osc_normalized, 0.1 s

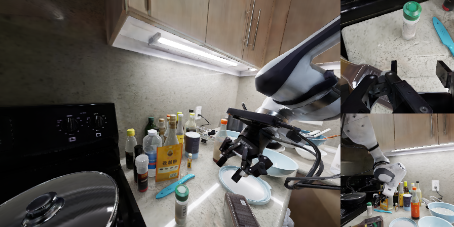R 518 83 155, 19 64 -75, 95 -31 -2, 59. Camera 378 394 393, 81 -54 -21, -55 -84 3

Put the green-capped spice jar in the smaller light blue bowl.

[0.011, 0.066, -0.038, 0.026, -0.006, 0.009, -0.37]
